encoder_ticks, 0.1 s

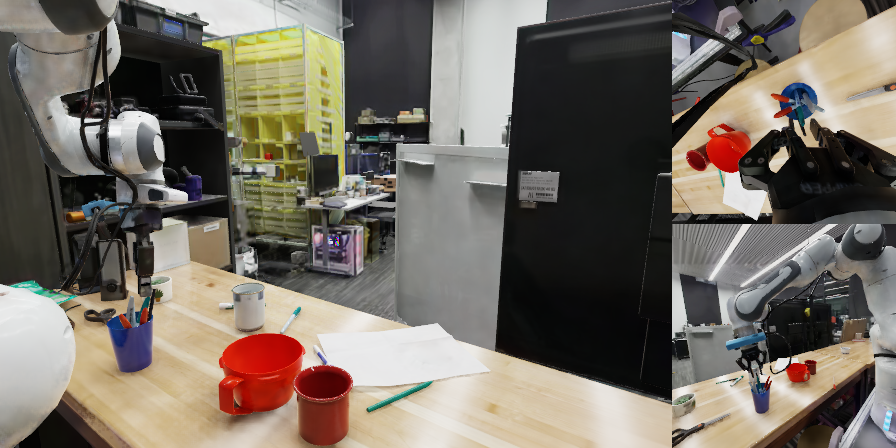R joints 28 12 14 -114 -4 115 71, 405 351 148, -17 -15 -97, 45 87 -21, 30. Camera -38 -386 442, 82 53 -21, 54 -84 -1
2363,2187,2207,749,1998,3355,2857,30

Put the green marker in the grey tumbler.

2361,2198,2206,713,1994,3415,2858,30
